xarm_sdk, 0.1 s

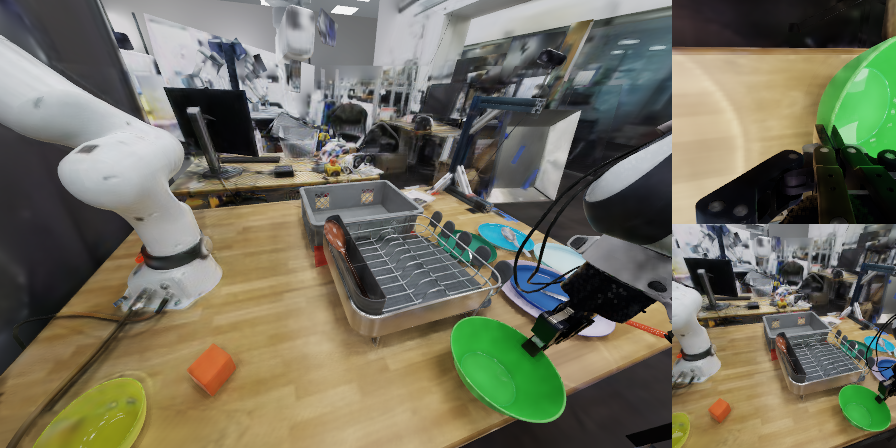R 356 153 91, -2 33 -94, -1 94 33, 4. Camera 272 552 469, 80 -25 -55, -28 -96 2
arm.set_servo_cartesian([356.1, 153.0, 90.7, 160.7, -0.7, -179.1])
arm.set_gripper_position(35)

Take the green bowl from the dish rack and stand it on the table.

arm.set_servo_cartesian([366.5, 160.2, 74.7, 159.1, -0.1, -179.1])
arm.set_gripper_position(4)
